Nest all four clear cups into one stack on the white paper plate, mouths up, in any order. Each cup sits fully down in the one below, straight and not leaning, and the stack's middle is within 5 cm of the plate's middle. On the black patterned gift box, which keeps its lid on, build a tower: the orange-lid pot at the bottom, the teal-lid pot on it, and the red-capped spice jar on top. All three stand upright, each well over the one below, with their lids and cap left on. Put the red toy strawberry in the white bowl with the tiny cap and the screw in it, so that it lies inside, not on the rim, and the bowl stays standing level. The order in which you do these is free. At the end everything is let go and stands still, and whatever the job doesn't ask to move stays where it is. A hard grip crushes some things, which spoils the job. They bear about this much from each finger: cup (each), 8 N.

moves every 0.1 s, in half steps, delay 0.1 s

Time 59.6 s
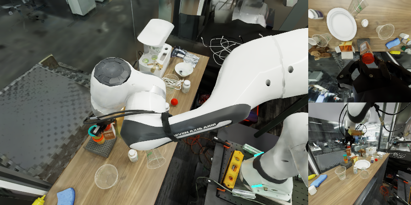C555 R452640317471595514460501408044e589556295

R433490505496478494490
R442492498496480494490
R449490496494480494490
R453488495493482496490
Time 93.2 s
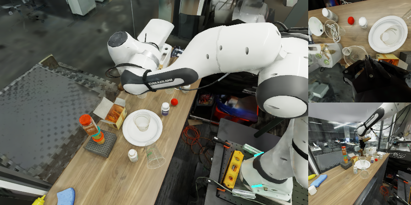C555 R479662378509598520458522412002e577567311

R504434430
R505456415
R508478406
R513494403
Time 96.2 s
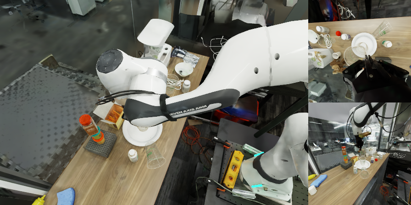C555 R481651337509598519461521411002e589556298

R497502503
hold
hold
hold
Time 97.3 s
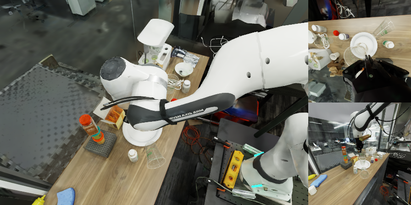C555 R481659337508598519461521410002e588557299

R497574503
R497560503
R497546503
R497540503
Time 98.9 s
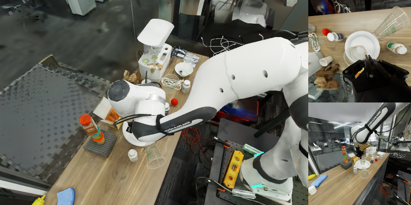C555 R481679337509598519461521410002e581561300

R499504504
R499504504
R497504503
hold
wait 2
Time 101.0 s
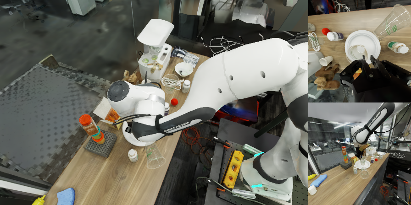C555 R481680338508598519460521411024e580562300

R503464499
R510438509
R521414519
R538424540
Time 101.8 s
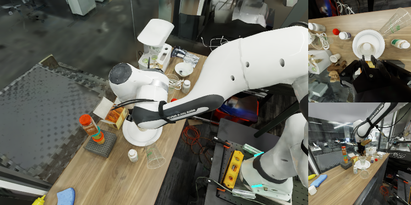C555 R484668347508597521459522412025e585559301

R568504568496496499500
R562500567495494503500
R559500565497494503500
R559500565496494505500
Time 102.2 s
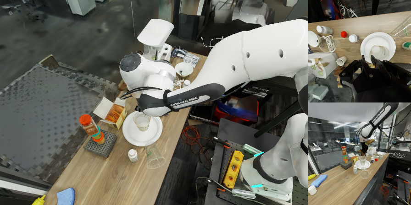C555 R493669360511597520459523412025e588558304

R559500565496494505500
R558500567496494505500
R556500567496494505500
R556500567498494506500
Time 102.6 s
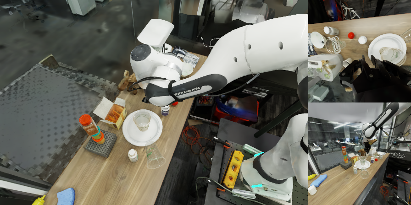C555 R500670371512597520459523412025e590557307

R555500564498494508500
R555500564498494508500
R555500564496494505500
R553500564496494505500
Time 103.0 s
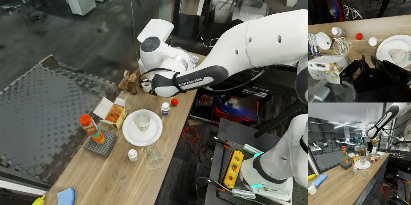C555 R508670383512597520459523412025e592557309

R550500560496494507500
R535500541496494507500
R529502535496496507500
R523504526496496507500
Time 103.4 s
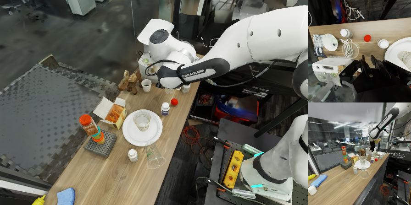C555 R515670393512597520459524412025e593557312

R519504525496496507500
R515506524496496507500
R511506518496496507500
R508506515496496507500
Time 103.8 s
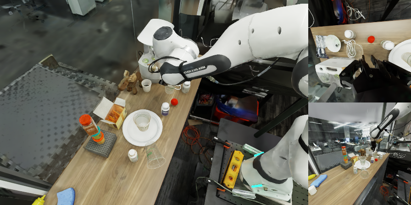C555 R519670398512597520459524412025e594557313

R504508514496496507500
R504508514496496507500
R503508516496496507500
R503508518498496508500
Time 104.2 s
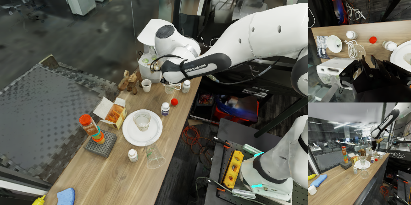C555 R520670400512597520459523412025e594557314

R501506515498496508500
R499506510498496508500
R496506505496496507500
R495506503496496507500
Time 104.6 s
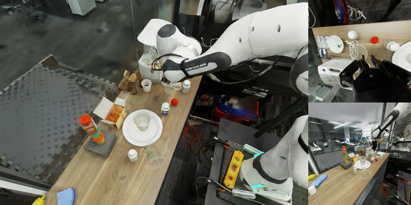C555 R522670402512597520459523412025e594557314

R493506502496496507500
R493504502496496507500
R495504503498496506500
R498504499
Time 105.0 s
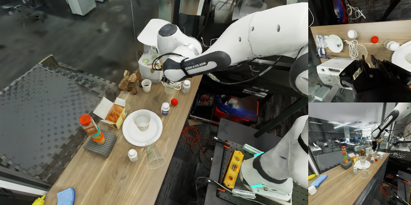C555 R521671402510598519460522411025e594558314

R499502497
R498502493
R500502494
R502500494
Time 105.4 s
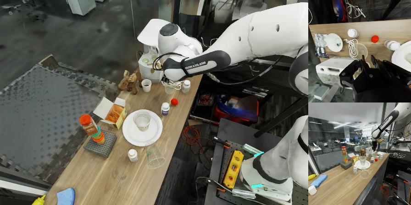C555 R521671402509598519460521411025e594558315

R503500497
R503498499
R503496499
R503496499
R503496499
R502512501
R503530503
R504550508
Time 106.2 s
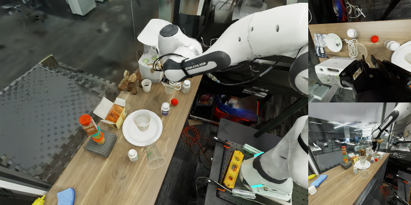C555 R521672402508598519461521411025e594558315

R503564509
R500562513
R498558514
R496550513
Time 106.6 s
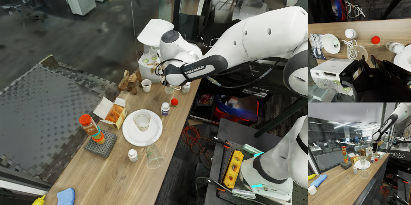C555 R522679402508598519461521410025e593559316

R496540511
R497530510
R495520509
R496512507
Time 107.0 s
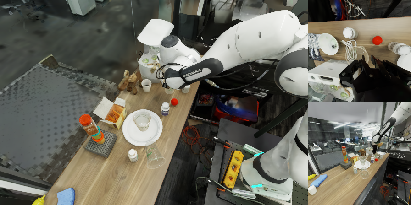C555 R522684403508598519461521410025e591561318

R494508506
R494508504
R494508504
R494508504
R494506504
R494504504
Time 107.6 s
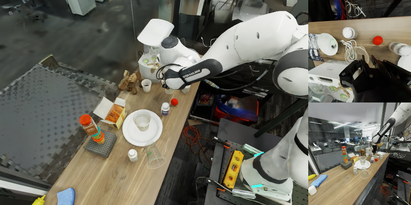C555 R522685403508598519461521410025e590561319

R496500505500502500476
R497498503500502500476
R499498502500502500480
R500498500500500500489
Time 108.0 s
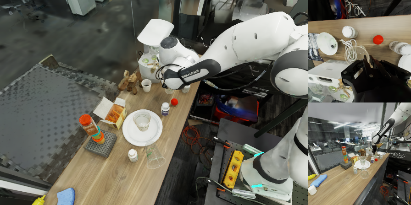C555 R521685404508598519461521411008e589562319

hold
R503498499
R503492499
R503486499
R503478499
R505474497
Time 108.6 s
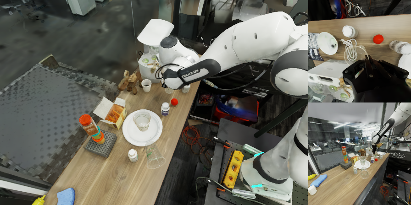C555 R521685404508598520460521411002e589562319

R506476496
R509480492
R511484491
R514486490
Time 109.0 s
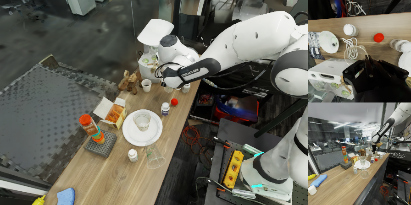C555 R520684405507598520460521411002e589562319

R514486490
R511488491
R509490492
R506496494
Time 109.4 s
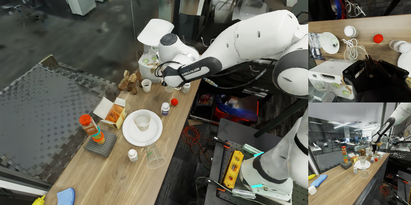C555 R521682405508598520460521411002e590561319

R504500495
R504504495
R501506496
R501504498
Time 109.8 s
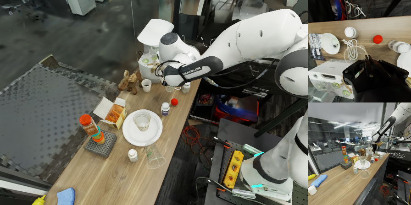C555 R522682404508598519460521411002e591561318

hold
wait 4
R497492501
R497484501
R497460501
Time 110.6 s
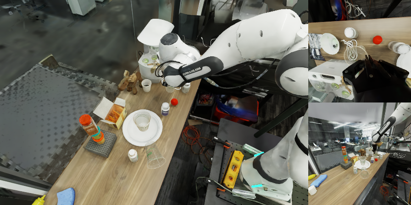C555 R522682404508598519461521410002e591561318

R499438502
R503412499
R503392499
R498382493
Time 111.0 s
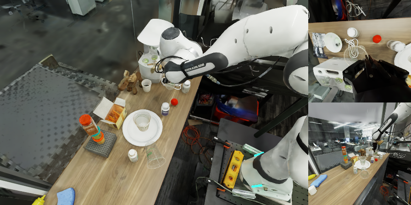C555 R522674404507598520461521410002e594558316

R495378490
R484394472
R474408458
R462438441
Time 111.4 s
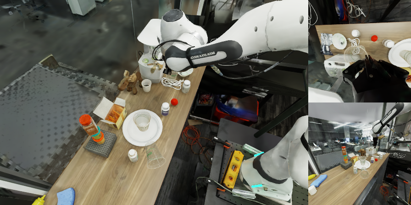C555 R521656402506598520461521410002e600554311

R455460431
R450482427499506496497
R451494425499506496497
R452500428499508496497
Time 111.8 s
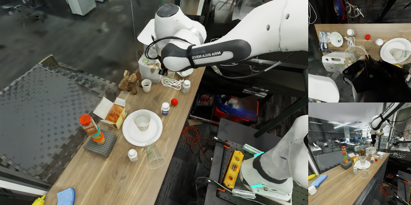C555 R514650391506598519463520409002e602553308

R454502428501508496497
R456500429501508496497
R456500429504506495497
R457500427504506495497
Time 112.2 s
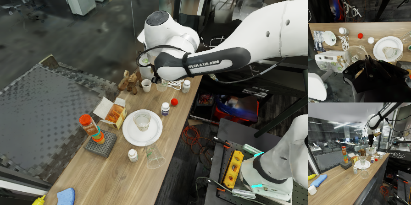C555 R506650379506598518463519409002e600553305

R456500429504506495497
R457498431504508495497
R457498433504508495497
R456498435506508496497
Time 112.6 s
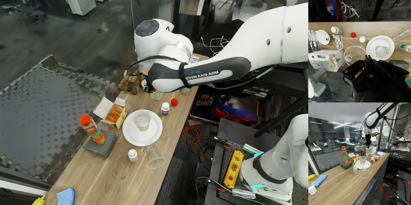C555 R499650366506598517463518409002e599553303

R452498436506506496497
R450500435506506496497
R447502436506506496497
R447504443506506496497
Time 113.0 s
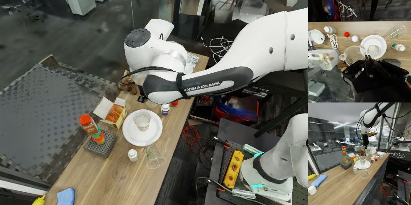C555 R493650354506598517463518409002e598553301

R451506450506508494497
R457506465506508494497
R460506474506508494497
R466506483506506496497
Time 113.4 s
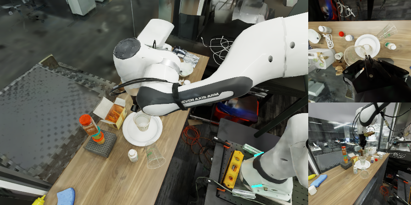C555 R487650344506598517462518409002e596553299

R468506488506506496497
R473506491506506496497
R477506494506506496497
R478506497506508496497
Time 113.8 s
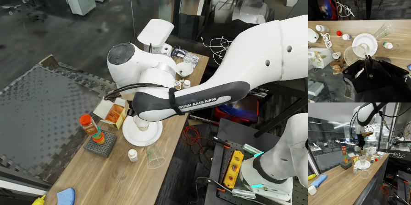C555 R485650339506598517463518409002e594554299

R478506497506508494497
R478506497506506494497
R478506497506506496497
R480506502506506496497
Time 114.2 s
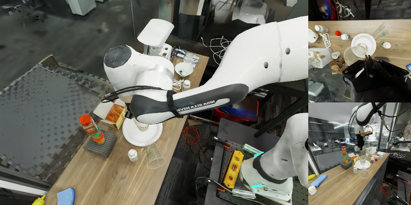C555 R483650337506598517462518409002e593554298

R485506506506506496497
R488506511506506496497
R488504511506506496497
R488504511506506496497
R488506511506506496497
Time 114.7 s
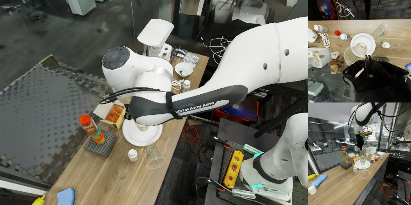C555 R482650336506598517462518409002e592555298

R489506509504506495497
R491506508503504497497
R494504504
R497500503
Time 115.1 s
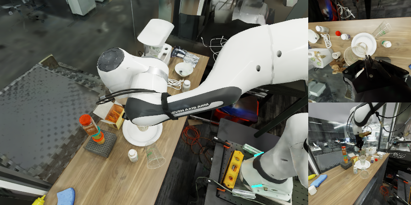C555 R481651337508598519461520410002e590556299

hold
R504496501
R504496499
R504498499
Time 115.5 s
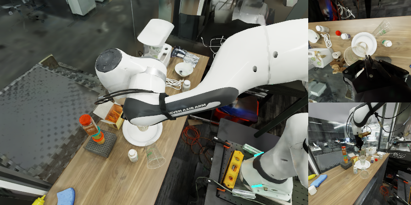C555 R480651338509598519460521411002e589556299

R504498499
R504498499
R504498499
R505498497
R505498497
R504516499
R504534501
R504562501
R499584502
R492598504
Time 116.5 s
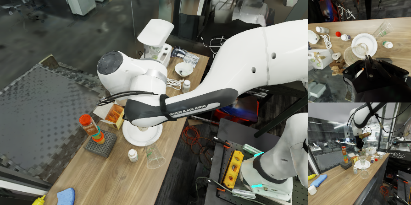C555 R482654338510598519461521411002e588557299

R488598505
R486584504
R486570504
R486556504
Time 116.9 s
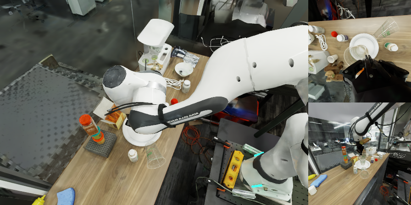C555 R483666338511598518461521410002e585558300

R486548504500500506497
R486542504500500506497
R486536504
R486534504
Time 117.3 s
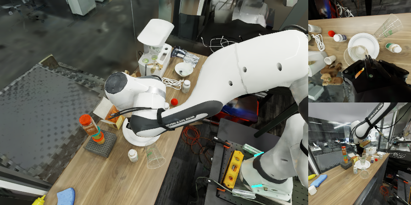C555 R483672337511598518461521410002e583560300

R488534505
R488534505
R488534505
R488530505
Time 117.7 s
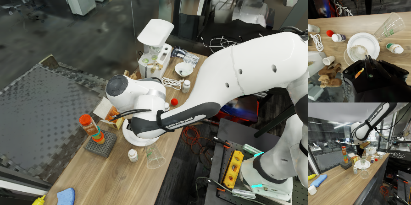C555 R483674337511598518461521410002e583560301

R488524505
R488518505
R488516505
R488514505
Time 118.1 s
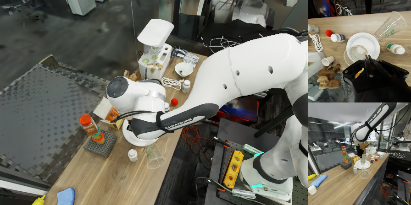C555 R482676337510598518461521410002e582561301

R490514505
R492510504
R497506503
hold
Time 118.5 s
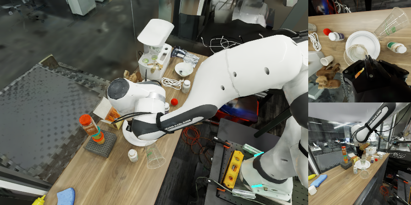C555 R481678338508598519461521410002e581561301

hold
hold
hold
hold
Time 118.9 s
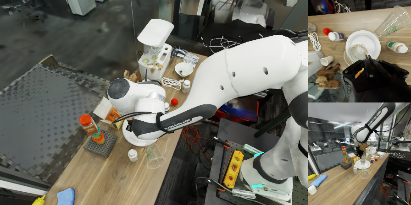C555 R481678338508598519461520410002e581561301

R501496498
hold
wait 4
R500496500500500500523
R500496500500500500523
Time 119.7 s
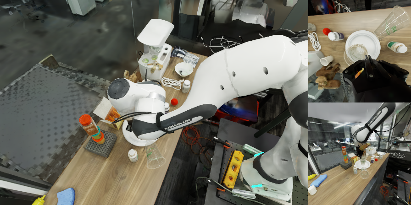C555 R481678338508598519461520410003e581561302

R500496500501500498521
R500498500501500498513
R502480501
R503460499
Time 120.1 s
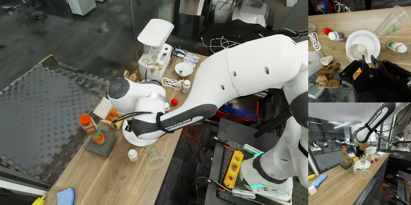C555 R481677338508598519461520410025e582561301

R507434492503500499500
R514414483503498499500
R523428469515486501500
R530448459525476502500
